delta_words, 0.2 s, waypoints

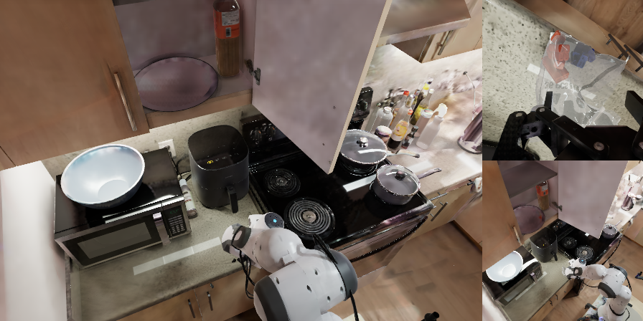R 32 1204 596, -23 96 16, -59 -1 -81, 88. Camera 1279, 0 73 68, 100 -1 0

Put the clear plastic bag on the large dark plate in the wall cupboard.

R left 3 down 7 away 4 tipaway 0 close 40
